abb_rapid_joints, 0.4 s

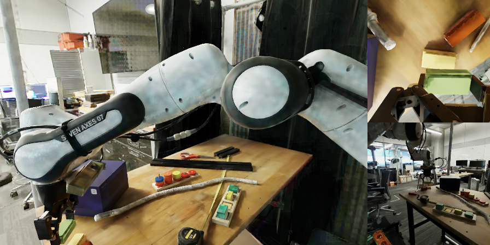R joints 23 50 15 -67 -11 117 -12, 649 412 67, 1 1 -100, -76 65 -1, 64. Camera 93 461 471, 71 -65 -25, -68 -73 -5
MoveAbsJ [22.8,50.1,14.7,-66.9,-11.5,117.1,-11.7], vmax, fine, tool0;
g_MoveTo 64.0;

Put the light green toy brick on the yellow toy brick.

MoveAbsJ [24.7,57.5,13.1,-55.6,-11.1,112.5,-8.0], vmax, fine, tool0;
g_MoveTo 24.0;
